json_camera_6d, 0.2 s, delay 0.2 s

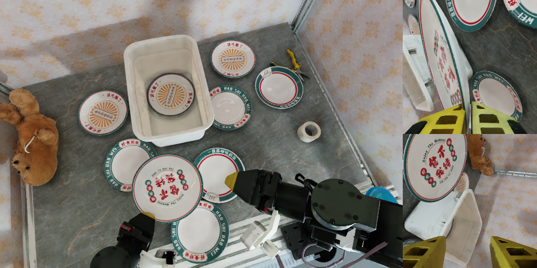R 65 99 432, -85 -16 51, -42 -40 -81, 38. L -123 199 516, 27 -43 86, -33 80 50, 4. Camera 753, 0 -30 -95
{"right": {"position": [0.065, 0.099, 0.432], "rotation": [-0.334, 0.902, -0.275, -0.417, -0.403, -0.815], "gripper": 0.038}, "left": {"position": [-0.123, 0.199, 0.516], "rotation": [0.906, 0.417, -0.075, -0.328, 0.801, 0.501], "gripper": 0.004}}

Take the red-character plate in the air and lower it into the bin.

{"right": {"position": [0.071, 0.110, 0.448], "rotation": [-0.317, 0.903, -0.289, -0.481, -0.415, -0.772], "gripper": 0.039}, "left": {"position": [-0.108, 0.176, 0.492], "rotation": [0.883, 0.455, -0.112, -0.312, 0.749, 0.584], "gripper": 0.000}}
